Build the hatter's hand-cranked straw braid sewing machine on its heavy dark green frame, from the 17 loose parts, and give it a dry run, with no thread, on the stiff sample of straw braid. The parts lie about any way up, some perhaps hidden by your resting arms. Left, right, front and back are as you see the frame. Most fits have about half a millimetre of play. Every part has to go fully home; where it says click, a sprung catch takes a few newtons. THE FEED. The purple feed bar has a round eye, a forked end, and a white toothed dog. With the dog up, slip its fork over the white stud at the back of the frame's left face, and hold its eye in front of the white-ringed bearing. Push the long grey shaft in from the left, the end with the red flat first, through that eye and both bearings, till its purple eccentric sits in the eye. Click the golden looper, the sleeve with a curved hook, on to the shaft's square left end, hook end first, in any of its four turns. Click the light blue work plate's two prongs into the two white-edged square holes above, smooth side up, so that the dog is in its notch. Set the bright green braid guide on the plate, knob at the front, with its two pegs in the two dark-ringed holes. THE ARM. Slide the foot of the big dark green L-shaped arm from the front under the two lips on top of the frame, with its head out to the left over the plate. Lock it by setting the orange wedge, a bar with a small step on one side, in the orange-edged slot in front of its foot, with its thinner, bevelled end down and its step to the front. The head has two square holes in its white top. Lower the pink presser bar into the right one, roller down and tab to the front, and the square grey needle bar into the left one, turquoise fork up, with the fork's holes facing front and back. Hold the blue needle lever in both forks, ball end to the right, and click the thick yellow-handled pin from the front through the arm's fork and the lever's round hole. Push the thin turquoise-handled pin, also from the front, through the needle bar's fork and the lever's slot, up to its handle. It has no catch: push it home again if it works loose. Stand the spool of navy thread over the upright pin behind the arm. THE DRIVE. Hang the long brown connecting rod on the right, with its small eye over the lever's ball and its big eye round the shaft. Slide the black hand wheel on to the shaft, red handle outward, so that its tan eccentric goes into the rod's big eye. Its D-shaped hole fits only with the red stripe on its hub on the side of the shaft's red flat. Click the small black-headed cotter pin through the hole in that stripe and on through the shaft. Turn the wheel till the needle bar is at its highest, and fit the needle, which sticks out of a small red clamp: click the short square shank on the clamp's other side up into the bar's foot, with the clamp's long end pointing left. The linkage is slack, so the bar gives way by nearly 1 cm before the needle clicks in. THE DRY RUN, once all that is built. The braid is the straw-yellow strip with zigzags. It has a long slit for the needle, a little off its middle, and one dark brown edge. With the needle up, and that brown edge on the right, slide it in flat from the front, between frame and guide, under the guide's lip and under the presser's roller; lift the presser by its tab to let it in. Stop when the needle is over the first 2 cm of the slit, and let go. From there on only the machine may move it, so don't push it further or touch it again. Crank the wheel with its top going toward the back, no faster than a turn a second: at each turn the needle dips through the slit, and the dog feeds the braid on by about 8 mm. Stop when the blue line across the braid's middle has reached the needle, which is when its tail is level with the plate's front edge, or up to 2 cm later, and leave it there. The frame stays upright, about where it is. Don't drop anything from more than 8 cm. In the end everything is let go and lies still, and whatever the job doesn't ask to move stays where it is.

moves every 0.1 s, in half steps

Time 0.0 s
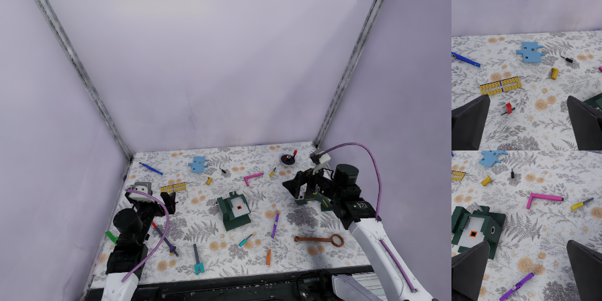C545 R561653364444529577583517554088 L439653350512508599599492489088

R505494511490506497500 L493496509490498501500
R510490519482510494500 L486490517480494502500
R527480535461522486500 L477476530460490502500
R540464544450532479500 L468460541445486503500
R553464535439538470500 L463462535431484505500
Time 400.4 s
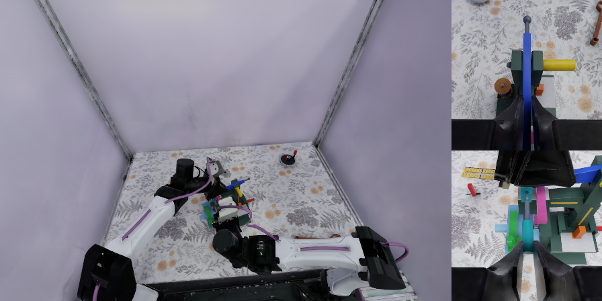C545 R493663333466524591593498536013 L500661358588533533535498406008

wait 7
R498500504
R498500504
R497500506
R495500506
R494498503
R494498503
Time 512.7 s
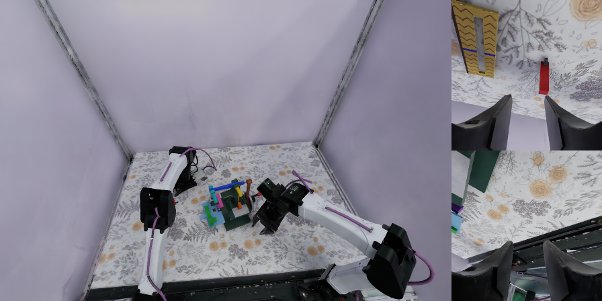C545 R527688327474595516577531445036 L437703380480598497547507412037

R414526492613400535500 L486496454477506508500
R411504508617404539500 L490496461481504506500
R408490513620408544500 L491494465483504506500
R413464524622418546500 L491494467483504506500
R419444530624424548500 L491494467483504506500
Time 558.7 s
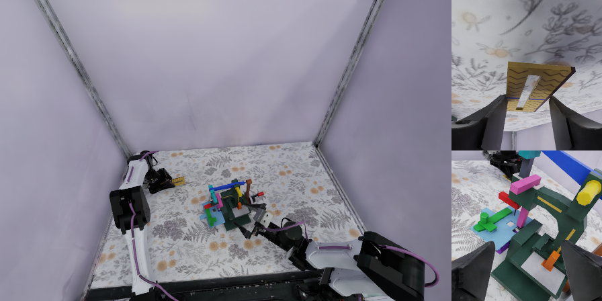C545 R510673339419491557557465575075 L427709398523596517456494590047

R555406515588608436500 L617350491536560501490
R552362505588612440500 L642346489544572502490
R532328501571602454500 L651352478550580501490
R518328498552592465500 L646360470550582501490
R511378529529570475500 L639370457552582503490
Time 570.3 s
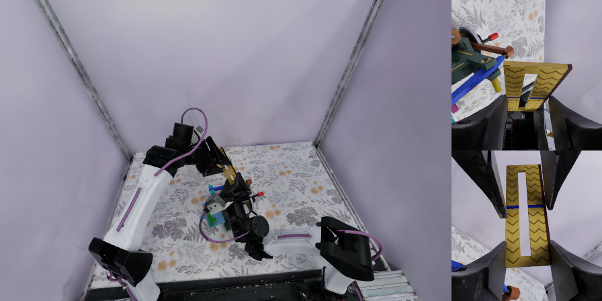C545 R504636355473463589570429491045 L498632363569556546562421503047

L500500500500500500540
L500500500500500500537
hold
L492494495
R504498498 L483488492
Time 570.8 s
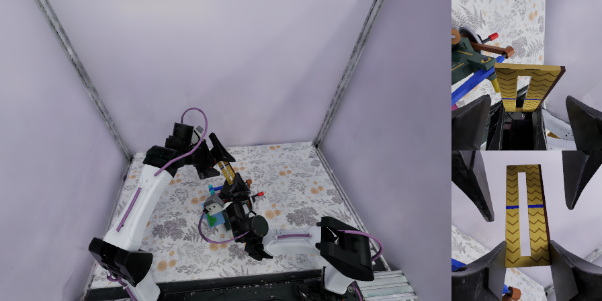C545 R503637355471463588569428492045 L498632363569556546562421503085

R504498498 L466474481
R504498498 L449462469
R504498498 L409432461510492503500
R504498500 L380402452524486504500
R508482519500504500490 L349382458548468507460
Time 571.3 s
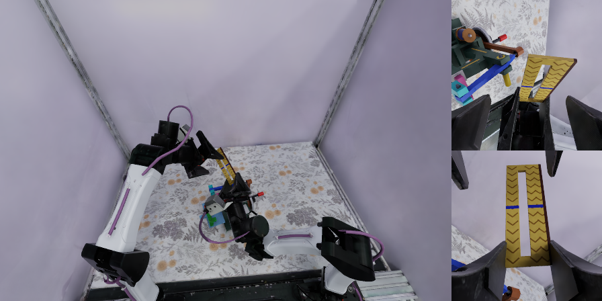C545 R503636355471463588569428492045 L485628363565556551562422507080

R515464538498504498490 L333374462568454508460
R536426568493506493490 L349400460574448507460
R554388591489506491490 L370428474574444503460
R577370582480504494490 L407470481563452496460
R584380562473500493490 L431492487555458487472
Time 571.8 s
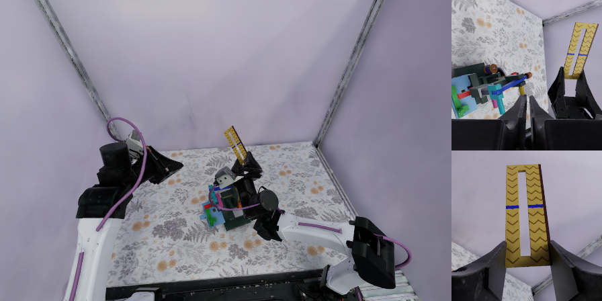C545 R516618367477466591569428490045 L461618352545533583561421498002

R585430518458494496490 L458518482546470478500
R582472488448490499490 L477532472543478474500
R570532440433488508490 L499550464539488472500
R565568406424488519490 L516564459535496469500
R542610377421492529490 L534582461529502467500
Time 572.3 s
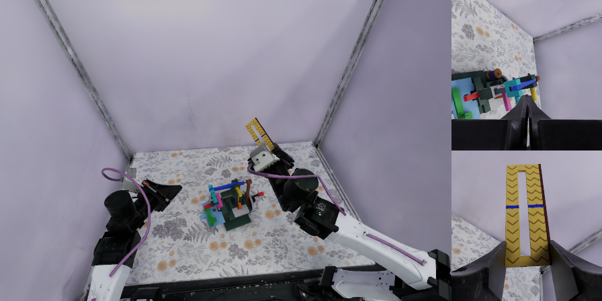C545 R533609358472489595576437515045 L459639344541515590549413492000

R521640363422496535490 L546596464523508466500
R490664368428504535490 L553592469519512470500
R473678381437512532490 L551580475517512471500
R454686393447520525490 L548558482516510475500
R445678402458524524490 L546544484514510477500
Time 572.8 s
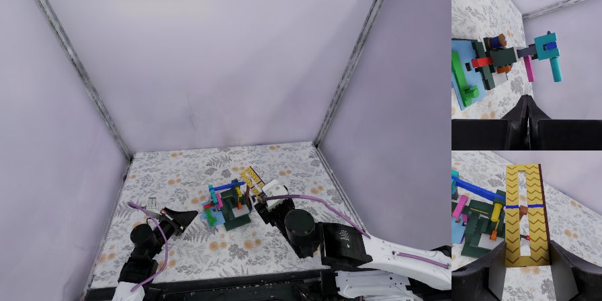C545 R527635330461520590584467543045 L471665336554508584533406487000

R436664412471528525490 L539526492514506479500
R434656417481528526490 L534516501512504483500
R435650421492528525490 L525500508513500487500
R437646426497526528490 L519488512513498489500
R442648434501524528490 L513478513515496491500
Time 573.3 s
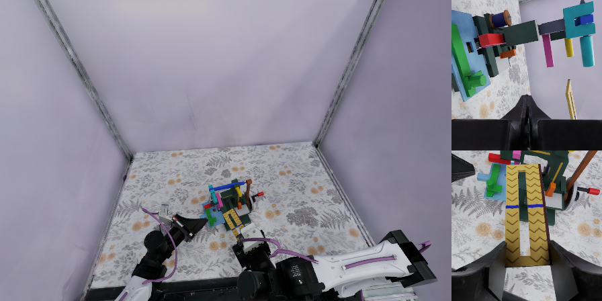C545 R511666310463531588589485543045 L478675334560506580526404488000

R447654443505522529490 L511476513515494491500
R457644470507520527490 L509480515513494493500
R461630492511516527490 L508488517509494495500
R470578519512514525490 L506488519509494495500
R473532530514510523490 L508486519509494495500
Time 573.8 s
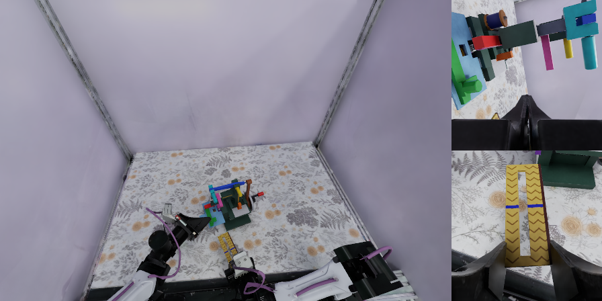C545 R505695303465532588592494539045 L481676336560503580524404486000

R477496534514510517490 L508484519509494495500
R484488537515510509490 L508482519510494497500
R493488529516508502490 L508480523510494497500
R502494522516508498490 L510476525510494497500
R508496519517508494490 L511472529511494495500
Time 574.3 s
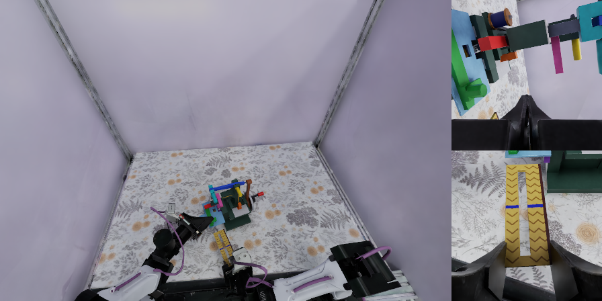C545 R501694306463529588592503538045 L484679338561505579524404487000

R510496519517508494490 L513464533513494495500
R512498519517508492490 L514456540513494495500
R512498519515510491490 L516450542515494493500
R512498517515510491490 L514450540515494493500
R509498515511508493490 L513456535513494495500
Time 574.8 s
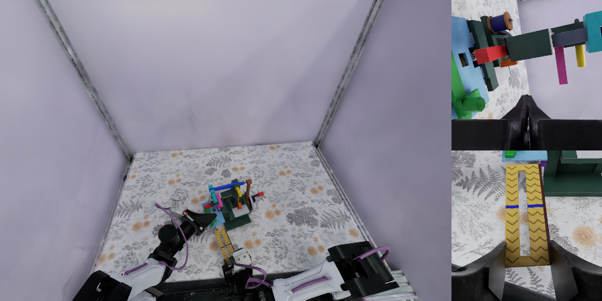C545 R502695307465525590593499536045 L486679341561505579524404488000

R505496509509506495490 L507458529513494495500
R502492504 L506456525513494495500
R500494502 L504460520513494495500
R496494500 L502464518511494495500
R494496497 L502464518511494495500
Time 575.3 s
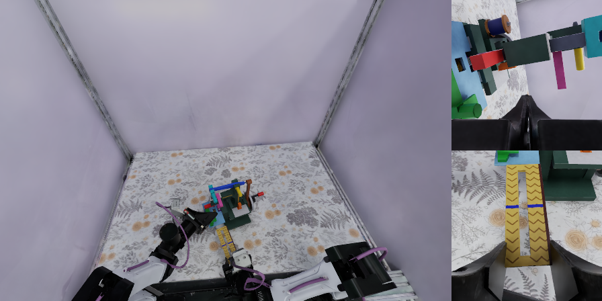C545 R503694308468523592594496534045 L487678343560504580524404487000

R494498497 L502464518511494495500
R496500498 L502468516511496495500
L501478510506496497500
L500492504
hold
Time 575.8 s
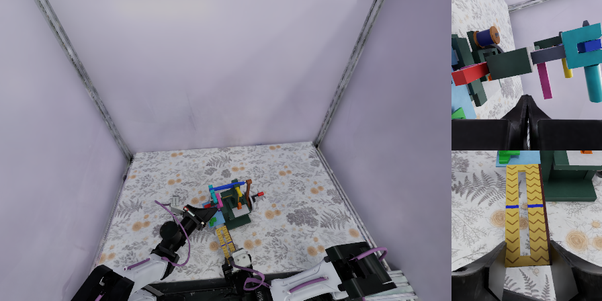C545 R503694308468523592594496534045 L487674345558499581522404483000

hold
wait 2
L504498504
L507500509
L509498513
L507504511
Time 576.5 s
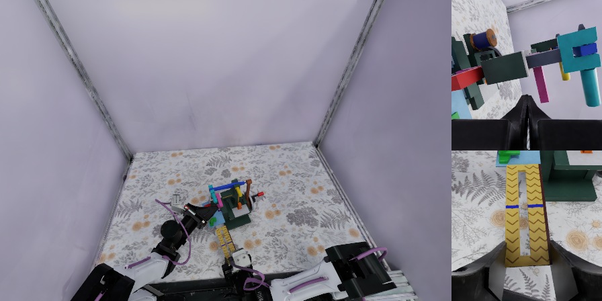C545 R503694308468523592594496534045 L488673346558498581522404482000

L509506511
L509506513
L512504517
L509504513
L509500513
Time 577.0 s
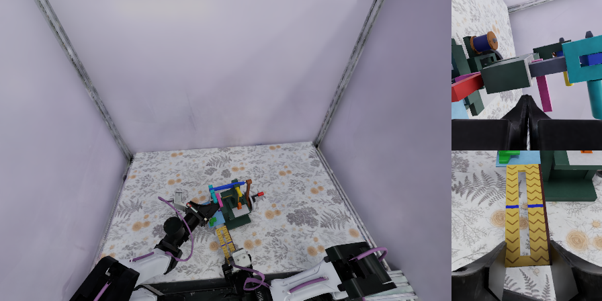C545 R503694308468523592594496534045 L489673348558499581522404483000

L509498513
L507500511
L505496509
L502494502
L502494502
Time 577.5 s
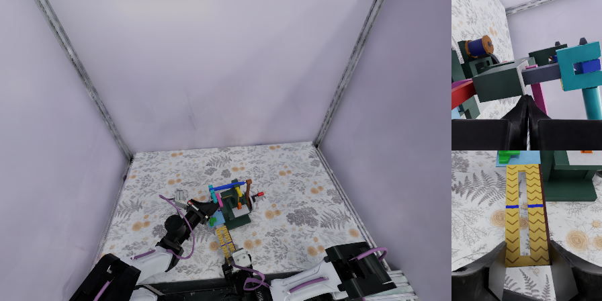C545 R503694308468523592594496534045 L490672350558498581522404482000

L500492500
L500492498
L500488498
L500484500
L502478500
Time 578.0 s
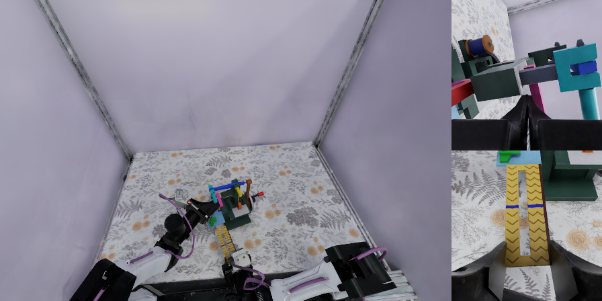C545 R502694308468523592594496534045 L490671350558500582523404484000

L502476500
L502476500
L502476500
L502476500506502497500
L502476500506502497500
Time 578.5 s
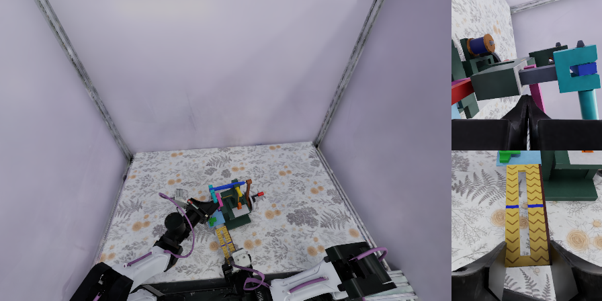C545 R502694308468523592594496534045 L490671350558502582524404486000

L502476500506502497500
L502478500506502497500
L500480500506500497500
L500482500506500499500
L500484502
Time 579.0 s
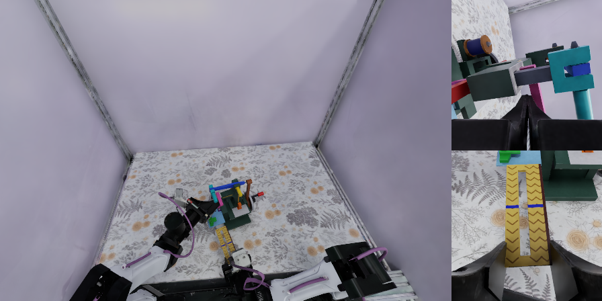C545 R502694308468523592594496534045 L490670350558501582523404485000

L500488502
L500492502
L500492502
L500492502
L500492502
L500492502
L500492502
L500492500
L502492500
L502492500
L500492500
R499502506 L500492500
R497502512 L500494500
R497504514500502500490 L500494500
R498508518 L500492500
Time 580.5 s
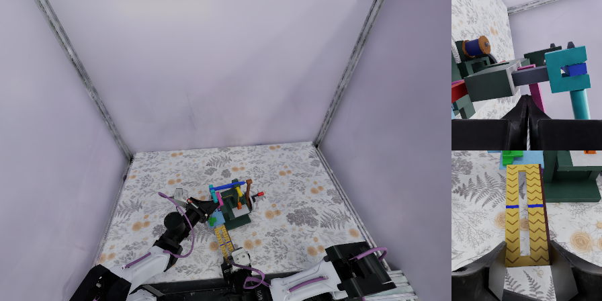C545 R501694309467523592594499534045 L490669350558501582523404485000

R502512520500504496490 L500494500
R502510516 L500494500
R502510518 L500494500
R500510518498504496490 L500494500
R500510522 L500494500
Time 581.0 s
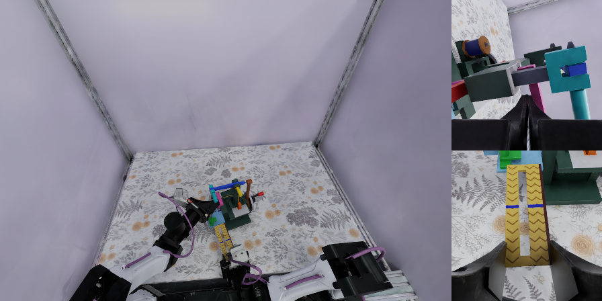C545 R501695311469523592595498532045 L490669350558501582524404485000

R500514522 L500494500
R496508520 L500494502
R497504514 L500494500
R499504510 L500494500
R503504506 L500494500
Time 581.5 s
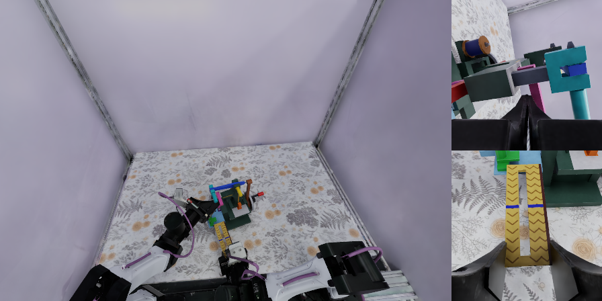C545 R500695313470524592595498531045 L490669350558501582524404485000

R505506507 L500494500
R505506507 L500494500
R507506507 L500494500
R507506507 L500496500
R506508505 L500496500
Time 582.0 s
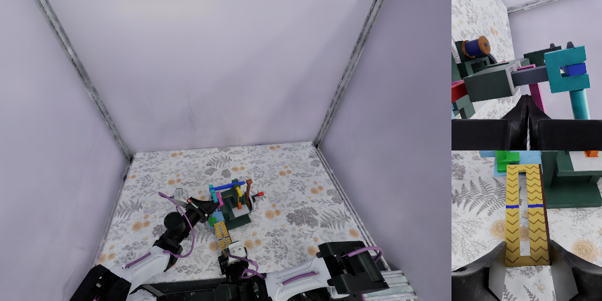C545 R500695314470524592595498531045 L490669350558501582524404484000

R506506503 L500496500
R504504500 L500496500
L500496500
L500496502
hold
R500504502
R497508506502498500490
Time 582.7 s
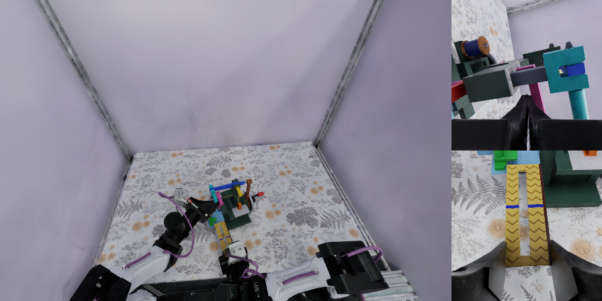C545 R500696314470524592595497531045 L490669350558501582523404484000

R495508508
R493506507
R489500509
R489498513
R491498515
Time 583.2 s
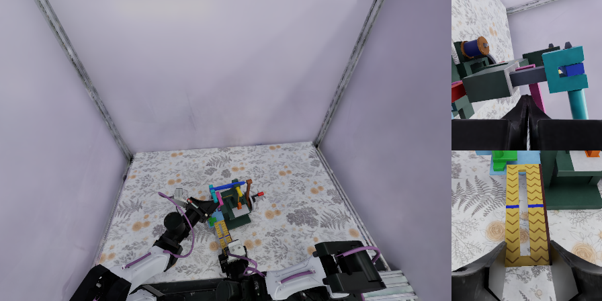C545 R500697316470523592595496532045 L490669350558500582523404484000

R489498515
R489498515
R487498515
R487496515
R489498515
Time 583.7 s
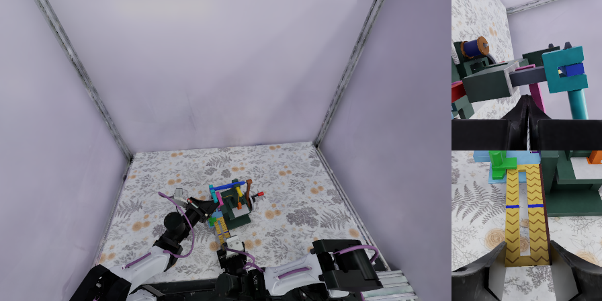C545 R498697320470523593595496531045 L490669350558500582523404484000

R489498515
R489498515
R489498513
R491498507
R492498503
